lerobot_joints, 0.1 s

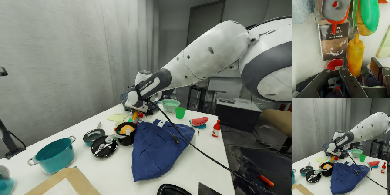R joints 14 61 -32 -72 30 149 49, 841 -139 67, 40 -19 -90, 87 39 30, 42. Camera 429 357 410, 50 -80 -33, -85 -53 -1
{"j1.pos": 14.3, "j2.pos": 60.7, "j3.pos": -31.9, "j4.pos": -71.5, "j5.pos": 30.5, "j6.pos": 149.4, "j7.pos": 49.2, "grip.pos": 48}

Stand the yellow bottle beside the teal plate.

{"j1.pos": 12.6, "j2.pos": 63.3, "j3.pos": -31.1, "j4.pos": -67.9, "j5.pos": 30.9, "j6.pos": 149.3, "j7.pos": 49.3, "grip.pos": 49}
